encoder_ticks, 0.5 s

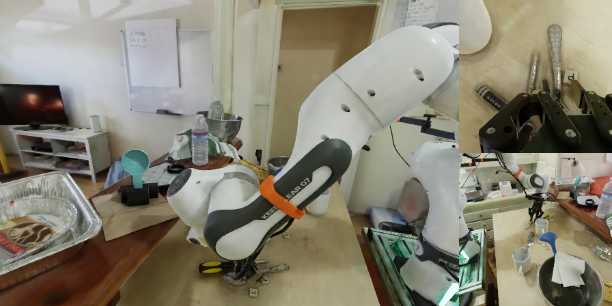R joints 54 39 -36 -107 12 108 -26, 461 142 22, -44 -32 -84, -59 81 1, 36. Camera 411 593 516, 27 -90 -34, -96 -29 3
2659,2496,1639,828,2189,3276,1758,36

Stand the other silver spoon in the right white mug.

2658,2500,1638,833,2188,3272,1756,0
